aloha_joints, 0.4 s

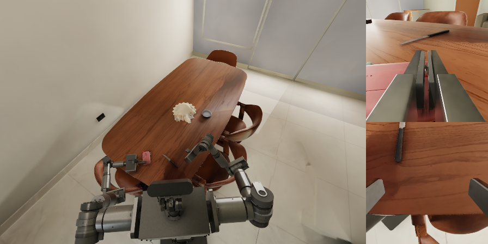R joints 149 -84 -123 -98 47 117 6, 430 -97 179, 26 29 -92, 74 -67 0, 79. L joints -106 -81 80 -64 -88 97 101, 470 285 43, 8 -99 -12, -100 -8 -4, 2. Camera -106 -49 1295, 62 -2 -78, -6 -100 -3
[-1.857, -1.410, 1.392, -1.121, -1.535, 1.702, 1.768, 0.03, 2.603, -1.472, -2.142, -1.706, 0.824, 2.036, 0.112, 0.99]

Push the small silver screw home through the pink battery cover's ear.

[-1.860, -1.409, 1.395, -1.109, -1.528, 1.698, 1.777, 0.00, 2.600, -1.476, -2.149, -1.709, 0.823, 2.034, 0.109, 1.00]
